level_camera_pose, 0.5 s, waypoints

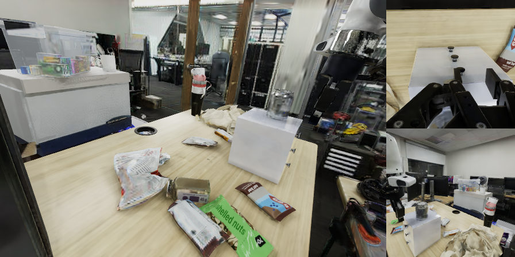R 348 141 483, -18 98 -5, -56 -14 -82, 37. Camera 334, 4 39 92, 99 -10 0
R587535371482598495444486418037

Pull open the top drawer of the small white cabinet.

R586550373483598496445487418037
